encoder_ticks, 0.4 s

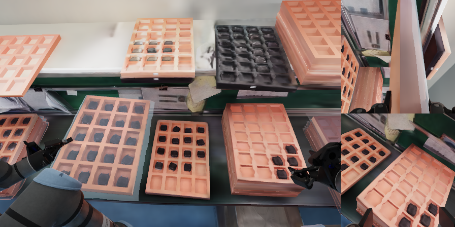R joints -87 -48 -115 -63 98 -34, 347 -381 478, 68 18 -71, 52 -80 30, 88. L joints -22 -108 -90 -162 29 86, 485 512 346, 63 -78 0, 5 4 100, 41. Camera -4 1 1138, 64 7 -76, 5 -100 -5
1058,1507,743,1326,3168,1663,88,1794,819,1024,203,2376,3032,41

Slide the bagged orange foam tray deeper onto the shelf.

1058,1507,743,1326,3168,1663,87,1803,785,1100,156,2376,3031,2
